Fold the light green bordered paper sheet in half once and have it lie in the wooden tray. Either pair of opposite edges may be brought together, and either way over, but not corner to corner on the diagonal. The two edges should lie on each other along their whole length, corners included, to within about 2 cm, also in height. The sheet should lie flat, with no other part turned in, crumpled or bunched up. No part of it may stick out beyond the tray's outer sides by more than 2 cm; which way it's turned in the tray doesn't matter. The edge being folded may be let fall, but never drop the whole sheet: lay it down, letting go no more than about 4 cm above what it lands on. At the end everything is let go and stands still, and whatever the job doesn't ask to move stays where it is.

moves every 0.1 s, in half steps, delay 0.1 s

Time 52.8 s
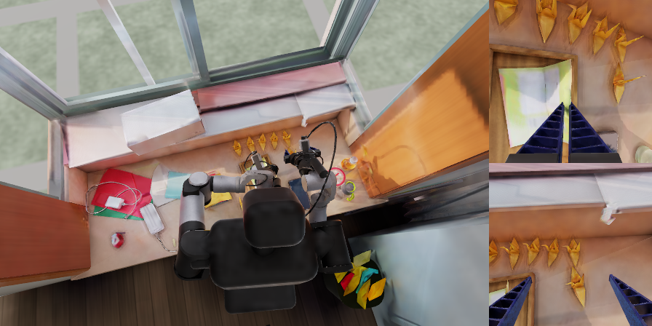C572 R562790363484559579598499521104e578783258 L527815344510582557588466533008e455751301

L445516476
L449524477
L455536478
L458542480e460526470
L464548483e468530467
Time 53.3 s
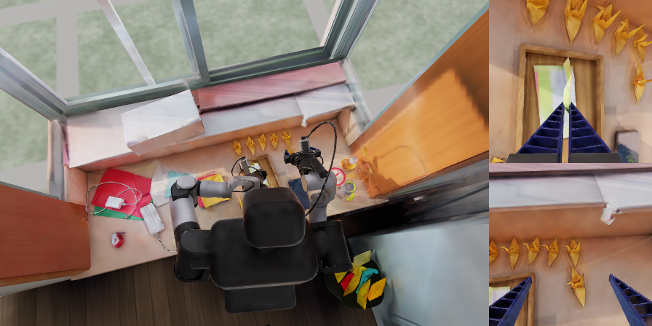C572 R562790363484559579598499521104e578783258 L514820339510581557588466533008e442753297

L470554486
L481534491500500500519
L490512497500498500519
L500500502500500500514
hold
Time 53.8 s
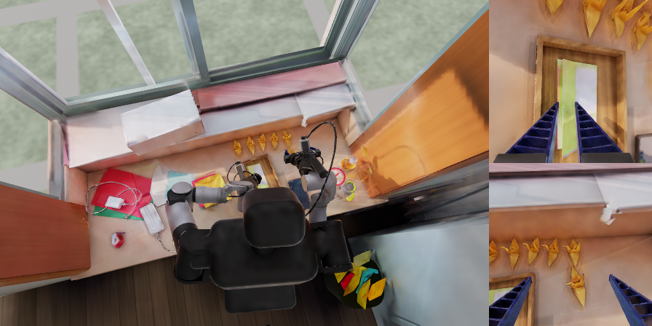C572 R562790363484559579598499521104e578783258 L509828337510581557588466533025e437758293

hold
hold
hold
hold
hold
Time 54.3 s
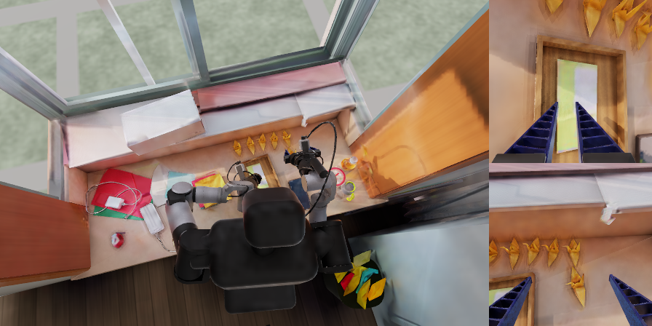C572 R562790363484559579598499521104e578783258 L509828337510582557588466533025e437758293

hold
hold
L500486500
L500472500
L500438486500500500519
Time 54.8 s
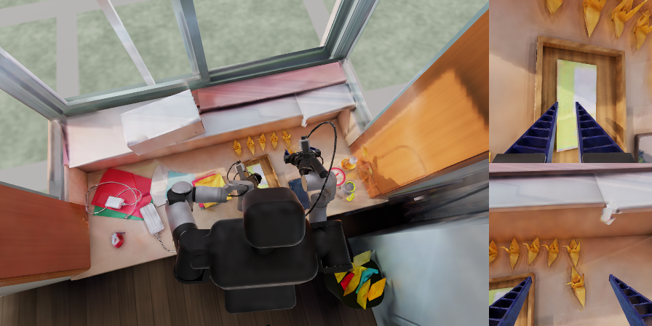C572 R562790363484559579598499521104e578783258 L509827337510582557588466533025e437757293

L500412470500500500519
L506398456502500498531
L503398448502500498522e507488511
L505440466500502498512e505496505
L508482489
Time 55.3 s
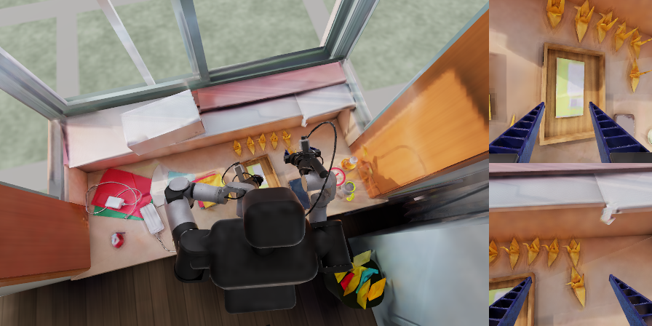C572 R562790363484559579598499521104e578783258 L509806328509582557588467534063e437753296

hold
hold
hold
hold
hold
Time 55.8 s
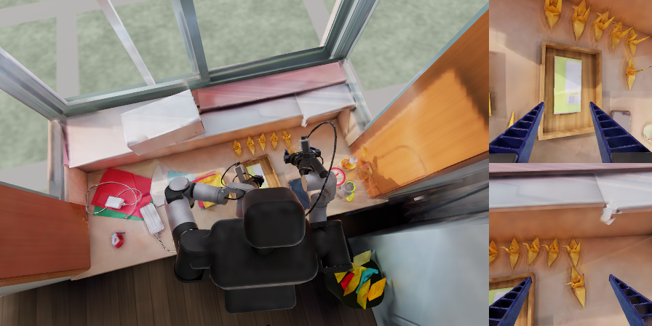C572 R562790363484559579598499521104e578783258 L509805327510582557588466534064e438752297

hold
hold
hold
hold
hold
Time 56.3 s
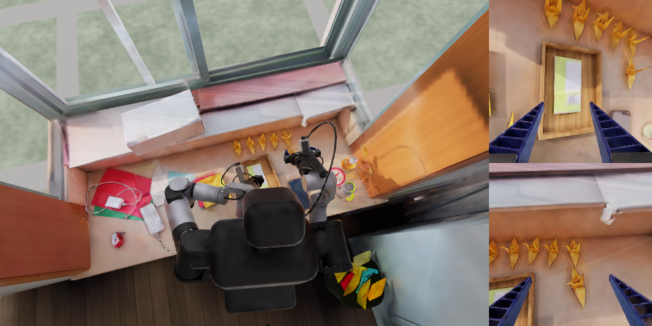C572 R562790363484559579598499521104e578783258 L509804327510582557588466534064e438752297

hold
hold
hold
hold
hold
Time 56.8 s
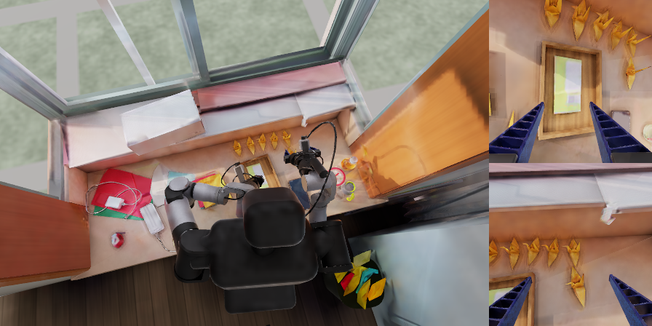C572 R562790363484559579598499521104e578783258 L509804327510582557588466534064e438752297

done
